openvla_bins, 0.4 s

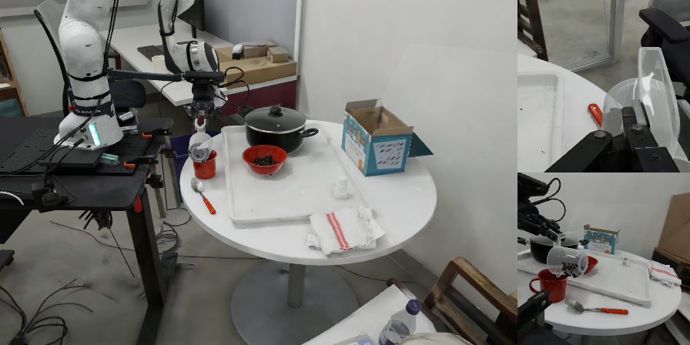R -194 -155 1327, 1 78 -63, -100 -1 -3, 24. Camera 767, 1 -85 -53

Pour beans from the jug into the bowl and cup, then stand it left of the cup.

128 125 137 104 128 127 1
